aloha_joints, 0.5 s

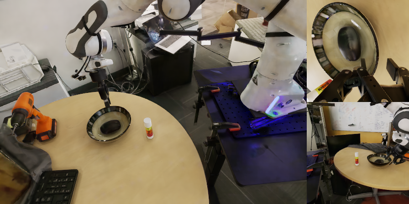R joints -12 64 -16 -70 42 106 126, 643 -151 76, -11 53 -84, 14 -83 -54, 43. Camera 420 451 641, 0 -71 -70, -99 9 -9
[-0.209, 1.123, -0.272, -1.214, 0.734, 1.848, 2.203, 0.49]

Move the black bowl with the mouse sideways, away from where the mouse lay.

[-0.201, 1.154, -0.250, -1.230, 0.754, 1.924, 2.183, 0.50]
